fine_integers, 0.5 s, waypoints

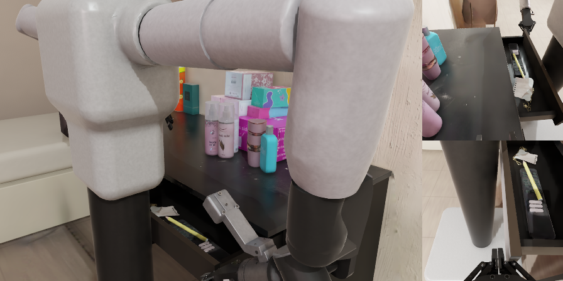R 48 -236 -46, 0 82 -57, 100 0 0, 0. L 273 275 107, -3 -74 -67, -100 4 0, 43. Camera -311 -697 411, 60 74 -30, 78 -63 0
4800,-23587,-4614,-16424,-16417,-8630,0,27300,27501,10733,16877,-17489,7516,4275

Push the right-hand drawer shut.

10023,-23389,-5090,-16309,-16451,-8532,0,27300,27509,10728,16864,-17490,7512,4422
